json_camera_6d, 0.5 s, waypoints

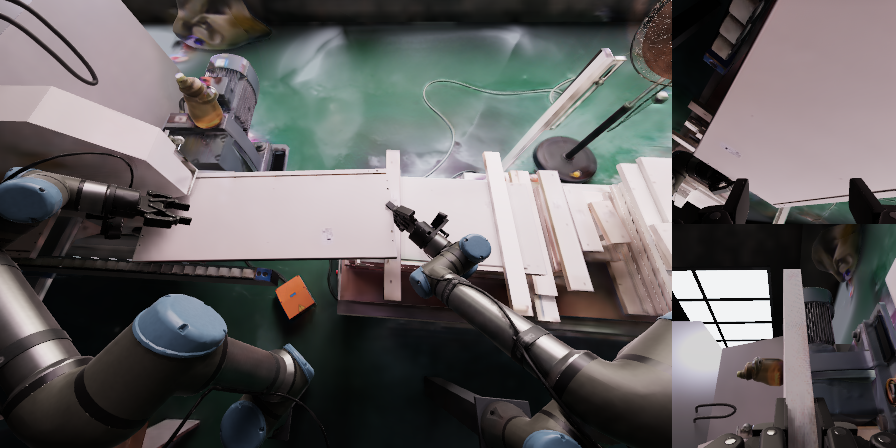R 182 -59 878, -68 -66 32, 5 40 92, 19. L -416 -28 723, 74 18 65, -46 -56 69, 68. Camera 1150, -4 -40 -92
{"right": {"position": [0.182, -0.059, 0.878], "rotation": [0.729, -0.640, 0.242, 0.047, 0.400, 0.915], "gripper": 0.019}, "left": {"position": [-0.416, -0.028, 0.723], "rotation": [-0.484, 0.809, 0.334, -0.463, -0.561, 0.686], "gripper": 0.068}}

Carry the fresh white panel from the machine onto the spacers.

{"right": {"position": [0.277, -0.025, 0.857], "rotation": [0.776, -0.592, 0.219, 0.043, 0.396, 0.917], "gripper": 0.000}, "left": {"position": [-0.455, -0.035, 0.767], "rotation": [-0.130, 0.990, -0.046, -0.508, -0.027, 0.861], "gripper": 0.067}}
